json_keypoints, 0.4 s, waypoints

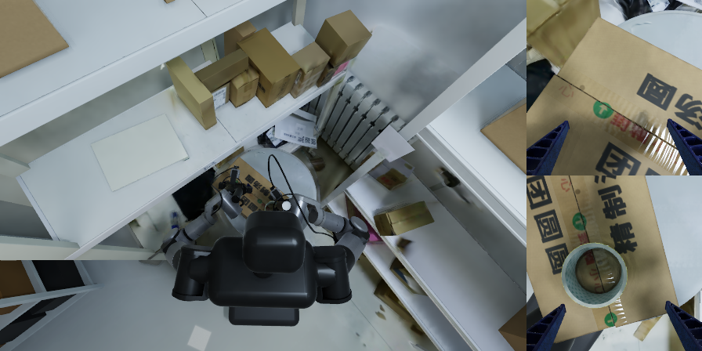R 267 -86 270, 26 20 -95, 59 -81 -1, 102. L 407 138 227, 61 -6 -79, -13 -99 -2, 103. Camera 28 1 1475, 32 0 -95, 2 -100 0
{"right": {"points": [236.0, -109.6, 383.2, 230.9, -36.4, 270.3, 302.5, -135.3, 269.0]}, "left": {"points": [333.0, 145.2, 321.2, 398.8, 76.5, 225.5, 414.5, 198.8, 228.0]}}

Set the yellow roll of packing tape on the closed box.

{"right": {"points": [236.4, -113.9, 392.1, 231.9, -40.5, 279.0, 302.9, -141.0, 277.9]}, "left": {"points": [332.0, 146.9, 330.5, 398.2, 78.4, 234.9, 413.7, 200.8, 237.7]}}
